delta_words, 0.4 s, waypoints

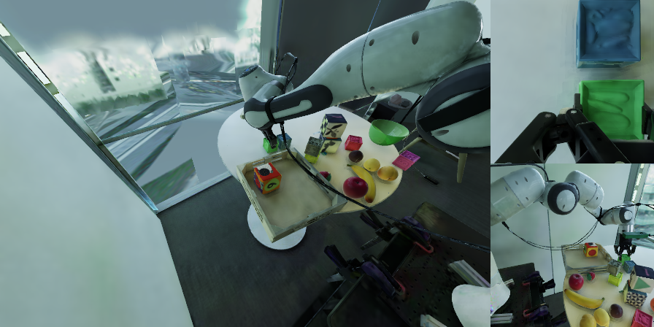R 120 479 597, 32 94 11, 32 0 -95, 50. Camera 516, -1 72 69, 100 1 0

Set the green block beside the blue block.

R up 1 tipaway 0 open 30
